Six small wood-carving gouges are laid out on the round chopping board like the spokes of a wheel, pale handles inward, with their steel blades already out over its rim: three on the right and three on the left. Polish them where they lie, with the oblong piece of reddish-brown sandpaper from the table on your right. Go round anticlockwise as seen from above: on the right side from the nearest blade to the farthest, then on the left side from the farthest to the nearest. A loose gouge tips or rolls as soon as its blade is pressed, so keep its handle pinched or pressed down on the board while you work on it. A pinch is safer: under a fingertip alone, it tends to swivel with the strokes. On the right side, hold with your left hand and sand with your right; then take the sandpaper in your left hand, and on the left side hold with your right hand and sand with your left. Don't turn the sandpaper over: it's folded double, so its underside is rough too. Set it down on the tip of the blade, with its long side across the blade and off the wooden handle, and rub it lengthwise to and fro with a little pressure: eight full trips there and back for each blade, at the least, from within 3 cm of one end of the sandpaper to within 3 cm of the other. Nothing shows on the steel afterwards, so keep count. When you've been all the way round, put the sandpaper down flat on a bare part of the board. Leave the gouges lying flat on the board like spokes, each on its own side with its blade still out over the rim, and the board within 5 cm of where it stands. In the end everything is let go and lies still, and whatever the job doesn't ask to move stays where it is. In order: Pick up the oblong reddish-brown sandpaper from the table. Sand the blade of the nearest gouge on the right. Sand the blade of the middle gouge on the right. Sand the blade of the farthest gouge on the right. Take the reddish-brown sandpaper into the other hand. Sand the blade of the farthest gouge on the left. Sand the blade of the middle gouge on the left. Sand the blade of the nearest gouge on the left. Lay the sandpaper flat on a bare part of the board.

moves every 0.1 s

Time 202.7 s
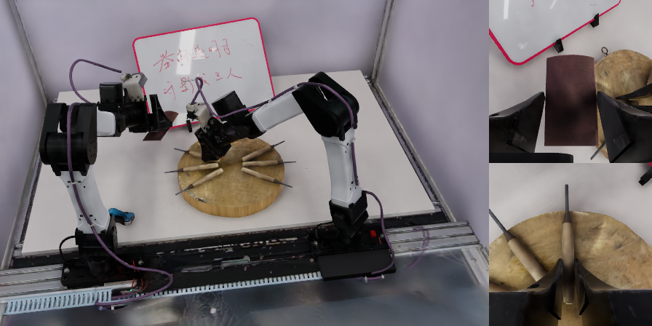C544 R469745514430564532542500591015 L446731530553543573584462461066

R531550473485499482490 L512534476485506500490
R531550473485500482490 L509527480489504501490
R531550473485500482490 L507521483493503501490
R531550473485500482490 L505520485494502501490
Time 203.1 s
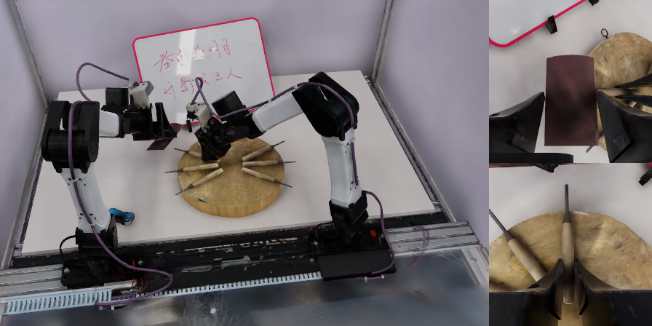C544 R469745514430564532542500591015 L448736527555550567583459462066

R531550473485500482490 L503520486494501502490
R531550473485500482490 L501520487494501502490
R531550473485500482490 L501520487494501502490
R531550473485499482490 L501520486494500502490
